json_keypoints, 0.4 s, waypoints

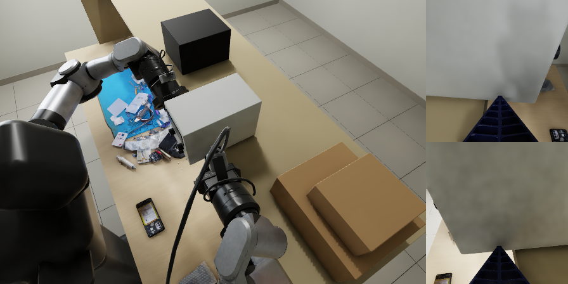R 417 -65 460, 9 94 -32, 100 -10 0, 0. L 416 90 460, 7 -95 -31, -100 -7 0, 0. Camera 261 -369 1060, 28 48 -83, 87 -49 1
{"right": {"points": [405.6, -178.4, 498.3, 406.9, -64.2, 460.2, 426.8, -66.1, 460.3]}, "left": {"points": [408.1, 204.0, 497.6, 406.4, 89.5, 460.3, 426.3, 91.0, 460.3]}}

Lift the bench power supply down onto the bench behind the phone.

{"right": {"points": [395.3, -173.2, 498.8, 394.0, -58.6, 461.9, 413.9, -60.1, 461.9]}, "left": {"points": [395.9, 198.1, 499.1, 393.1, 83.6, 462.1, 413.0, 84.8, 462.1]}}
